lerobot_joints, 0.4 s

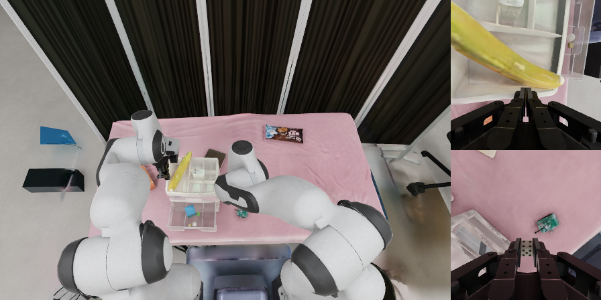R joints -8 -7 41 -145 13 139 25, 373 -1 164, -4 5 -100, -73 -68 -1, 15. L joints 1 -13 5 -137 -1 113 50, 409 285 245, -19 -6 -98, -98 -1 19, 2. Camera -99 26 1244, 53 1 -85, -1 -100 -2
{"right_j1.pos": -8.1, "right_j2.pos": -7.4, "right_j3.pos": 41.3, "right_j4.pos": -145.1, "right_j5.pos": 12.9, "right_j6.pos": 138.6, "right_j7.pos": 25.1, "right_grip.pos": 17, "left_j1.pos": 0.9, "left_j2.pos": -12.9, "left_j3.pos": 4.9, "left_j4.pos": -137.5, "left_j5.pos": -1.5, "left_j6.pos": 113.4, "left_j7.pos": 50.5, "left_grip.pos": 2}

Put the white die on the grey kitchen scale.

{"right_j1.pos": -12.1, "right_j2.pos": 8.5, "right_j3.pos": 38.4, "right_j4.pos": -132.4, "right_j5.pos": 3.4, "right_j6.pos": 136.5, "right_j7.pos": 24.6, "right_grip.pos": 0, "left_j1.pos": 0.8, "left_j2.pos": -12.2, "left_j3.pos": 5.0, "left_j4.pos": -137.7, "left_j5.pos": -1.7, "left_j6.pos": 112.9, "left_j7.pos": 50.8, "left_grip.pos": 1}
